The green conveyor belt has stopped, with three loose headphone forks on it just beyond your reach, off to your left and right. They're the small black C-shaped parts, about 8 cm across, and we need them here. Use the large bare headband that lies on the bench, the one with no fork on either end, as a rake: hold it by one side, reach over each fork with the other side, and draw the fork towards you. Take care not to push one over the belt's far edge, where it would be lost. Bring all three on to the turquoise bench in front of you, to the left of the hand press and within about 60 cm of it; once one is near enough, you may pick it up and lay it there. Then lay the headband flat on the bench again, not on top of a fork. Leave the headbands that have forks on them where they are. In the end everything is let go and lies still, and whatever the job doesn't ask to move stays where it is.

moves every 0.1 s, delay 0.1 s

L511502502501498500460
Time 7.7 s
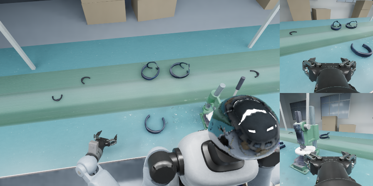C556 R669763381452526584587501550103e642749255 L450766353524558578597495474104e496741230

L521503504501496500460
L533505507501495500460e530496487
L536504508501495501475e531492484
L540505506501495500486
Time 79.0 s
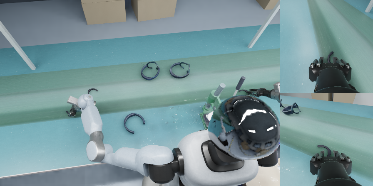C556 R722790444467570563588498548038e697706329 L363790399437577512516498599039e449724308

hold
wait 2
Re494514500
Re487528500
R499497502501501503500e483533503
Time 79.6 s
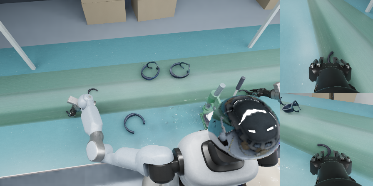C556 R722790444467571562587497549038e696708329 L363790399437577512516498599039e449724308

R500498501e482528505
R497506496499501503500
R489514492498500504500
R489516490497499503500
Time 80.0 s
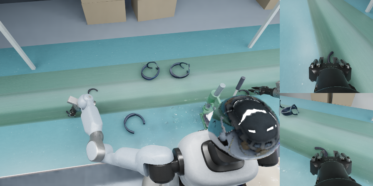C556 R724786446468569565588496548038e692715331 L363790399437577512516498599039e449724308

R493511493497499502500
R498505496
R501502498
hold
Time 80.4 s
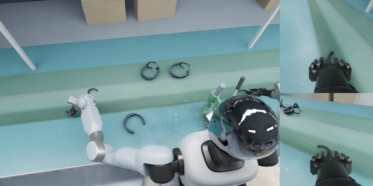C556 R722789444466570563587499548038e691717331 L363790399437577512516498599039e449724308

R500502498
hold
hold
hold
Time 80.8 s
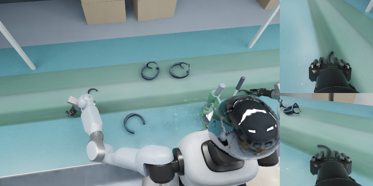C556 R722789444466570563587499549038e691717331 L363790399437577512516498599039e449724308

hold
R499503502 L502500500500495500500
R498506504 L505501501500490501500
R498509503500499500500 L508501504500486502500
R500509502 L508501502500484502500
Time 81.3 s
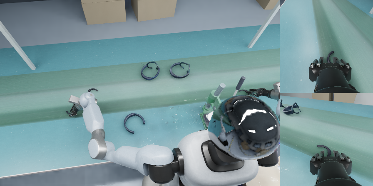C556 R722791445466570563587499549038e690717333 L364790399435576505506498600039e451725313

R501508500 L509502502500483501500
R500508500 L507502500499484501500
R500505499 L504501500499490501500
R500502500 L503501499499491501500
